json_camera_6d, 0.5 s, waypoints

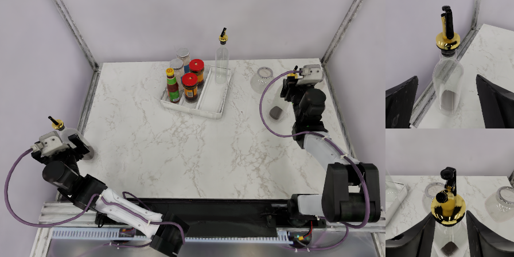R 353 -173 900, 2 -86 51, 100 -1 -6, 35. L -420 40 817, -46 -76 46, 89 -43 19, 75. Camera 949, -5 -50 -87
{"right": {"position": [0.353, -0.173, 0.900], "rotation": [-0.057, -0.511, -0.858, 0.998, -0.011, -0.059], "gripper": 0.035}, "left": {"position": [-0.420, 0.040, 0.817], "rotation": [-0.057, -0.495, -0.867, 0.885, -0.427, 0.186], "gripper": 0.075}}

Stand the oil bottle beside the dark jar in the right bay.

{"right": {"position": [0.351, -0.187, 0.874], "rotation": [-0.057, -0.513, -0.856, 0.998, -0.012, -0.059], "gripper": 0.000}, "left": {"position": [-0.420, 0.040, 0.817], "rotation": [-0.057, -0.495, -0.867, 0.886, -0.425, 0.185], "gripper": 0.076}}
